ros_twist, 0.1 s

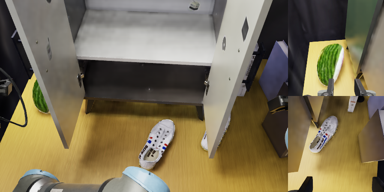R 326 -410 396, 40 3 -92, 15 -99 3, 87. L 378 406 414, 81 -12 -58, -15 -99 0, 35. Camera -198 -33 1039, 65 3 -76, 4 -100 0

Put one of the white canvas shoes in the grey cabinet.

right_twist: {linear: {x: -0.194, y: 0.151, z: -0.134}, angular: {x: 0.04, y: 0.43, z: 0.69}}
right_gripper: {position: 0.088}
left_twist: {linear: {x: 0.014, y: -0.065, z: -0.082}, angular: {x: -0.01, y: 0.11, z: -0.88}}
left_gripper: {position: 0.000}
